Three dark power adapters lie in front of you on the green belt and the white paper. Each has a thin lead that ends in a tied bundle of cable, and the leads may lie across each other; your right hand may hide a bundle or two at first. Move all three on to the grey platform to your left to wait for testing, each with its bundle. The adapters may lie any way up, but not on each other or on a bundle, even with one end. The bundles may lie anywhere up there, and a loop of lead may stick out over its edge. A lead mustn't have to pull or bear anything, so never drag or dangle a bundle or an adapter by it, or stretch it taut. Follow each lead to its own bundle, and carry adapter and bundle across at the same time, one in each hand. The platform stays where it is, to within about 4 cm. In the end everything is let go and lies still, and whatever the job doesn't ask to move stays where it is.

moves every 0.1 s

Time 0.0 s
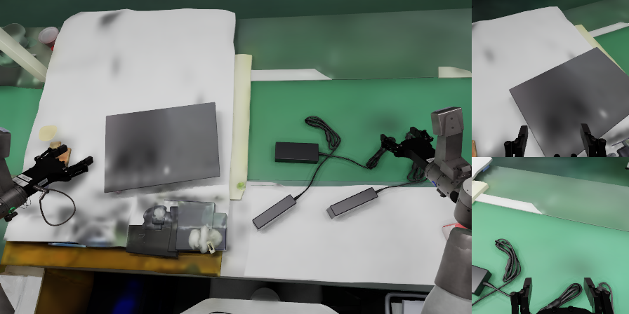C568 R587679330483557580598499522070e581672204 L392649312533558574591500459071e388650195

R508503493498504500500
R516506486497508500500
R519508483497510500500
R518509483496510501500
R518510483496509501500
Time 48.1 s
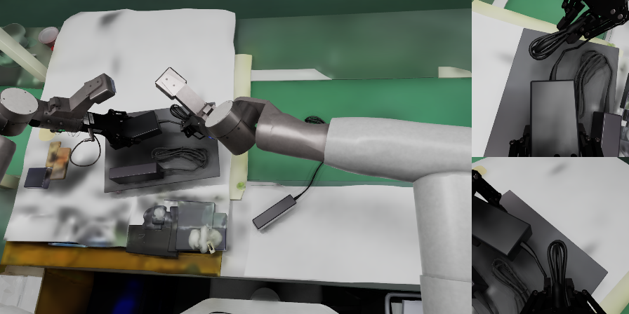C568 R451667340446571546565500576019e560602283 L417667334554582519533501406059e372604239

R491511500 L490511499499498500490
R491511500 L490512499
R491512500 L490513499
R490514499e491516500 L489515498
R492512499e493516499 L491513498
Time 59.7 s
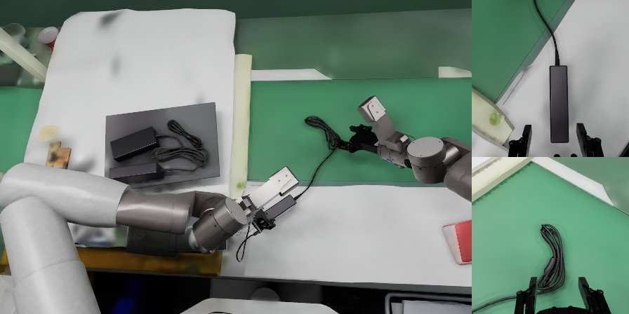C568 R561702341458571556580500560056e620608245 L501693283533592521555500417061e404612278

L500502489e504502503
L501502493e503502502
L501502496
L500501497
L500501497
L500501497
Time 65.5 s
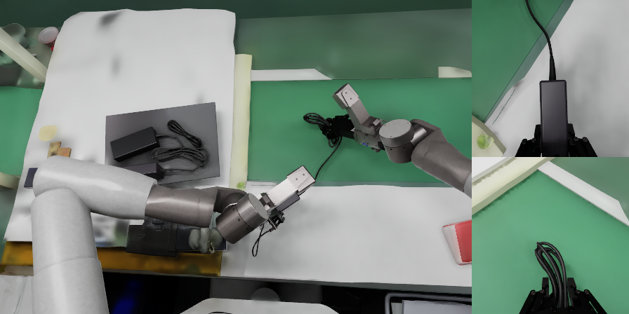C568 R549706353455571554577500563025e610612259 L509700286531593520554500416032e414616282

R501497501 L500498502
R501498501 L500499502
R502498501 L500499502
R502498501 L500499502
L500499502
L500499502
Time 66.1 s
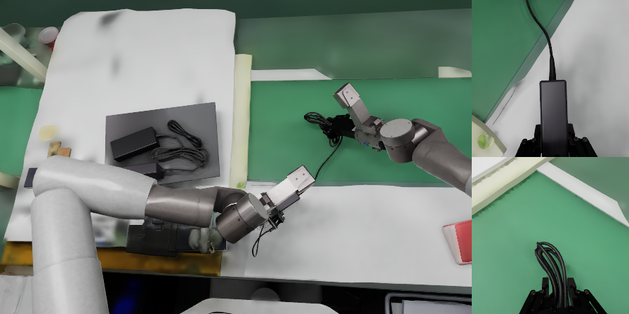C568 R549706353455571555578500563025e610611259 L509700286531593520554500416032e413615282

hold
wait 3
R492487500 L492487505
R485474499500499500490 L484474509
R474463501501497500490 L475465516501502499490
R469462501501497500490 L468464519
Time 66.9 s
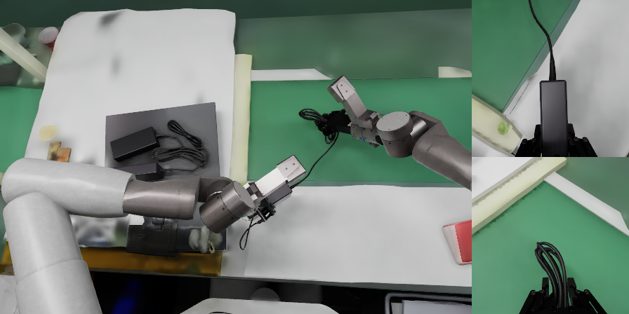C568 R543696352455572553577500564025e610607259 L502690290532593519552500415032e404609278

R462464501501496501490 L461465524501501500490
R458466500501496500490 L458466524500502500490
R458467500501496500490 L457467526501502500490
R457466499501495501490 L457468526
R458467500501496500490 L457468526500501499490e474481467
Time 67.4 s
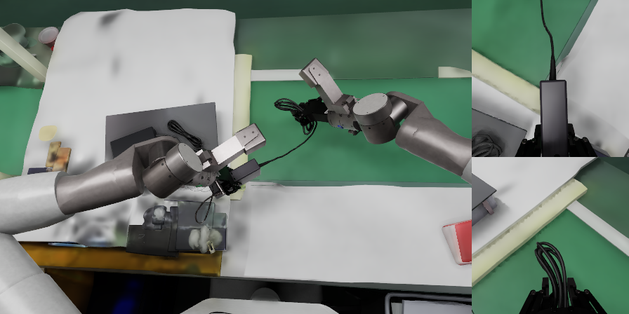C568 R523680353451571551573501569025e605601264 L481674302533593517547500412032e386601263

R458467500501496500490 L457468526e479480469
R457467499501495500490 L454468527501500500490
R459467499501496500490 L456469525501501500490
R459467500501496500490 L457468524500501499490
R459467501501496500490 L457468525500501499490e494475480
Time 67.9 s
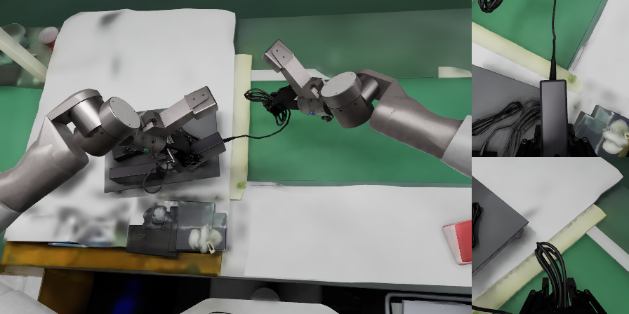C568 R503665352448571547568501574025e597596270 L460658315534593516543500410032e378594251

R466473501501497500490 L464474522e498475485
R473478501501497500490 L469478518501500501490
R481489501 L479489512
R485496501 L485497509
R487501500500499500490 L487502506
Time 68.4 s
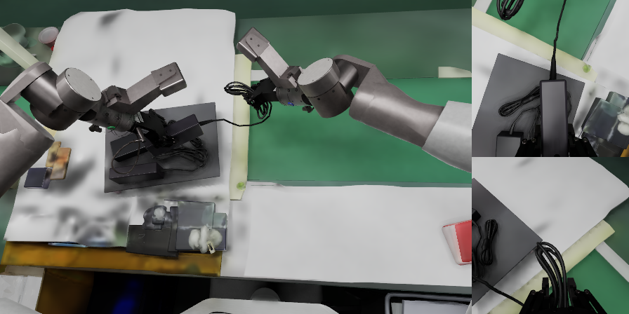C568 R492658353446571546565500576025e590593274 L448651322534593517542501409032e377587246

R489502500 L488502505499501499490
R489502500 L488503506e501493498
R488503500500499500490 L488503507e502492499
R487503500 L487503507
R488503500500498500490 L489502506
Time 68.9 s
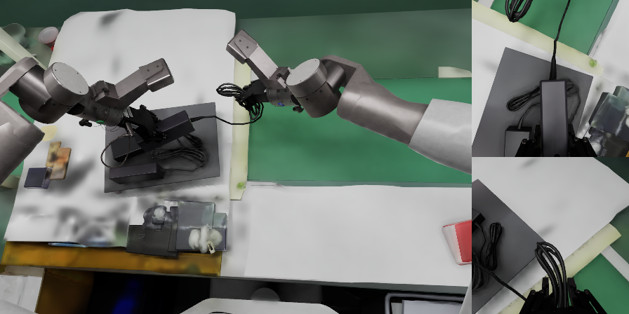C568 R487659353446571544564500577025e586593276 L442652326534593516542500409032e377586246

R488503500 L489503506500501500490
R488503500 L488504506
R487504499 L487504506
R487503500501499500490 L488504505
R488503500 L489504505499501500490
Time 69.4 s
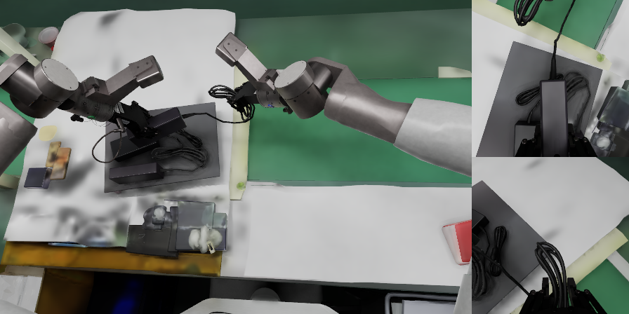C568 R482660353445571544563500578025e582594278 L436654329534592516540501408032e377586245

R488504500500498500490 L488505505
R487504500 L487506506
R489504500 L489505505
R488504499 L490505505
R488504500500499501490 L489506506
